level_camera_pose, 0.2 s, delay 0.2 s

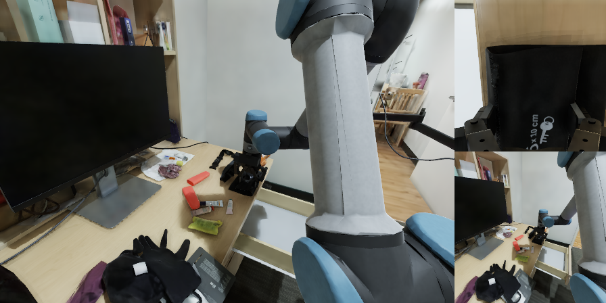R 116 511 716, 0 100 0, -91 0 42, 56. Camera 533, 3 46 89, 100 -6 0
R529628429500600500409500542056

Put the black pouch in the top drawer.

R531619428500600500409500542017
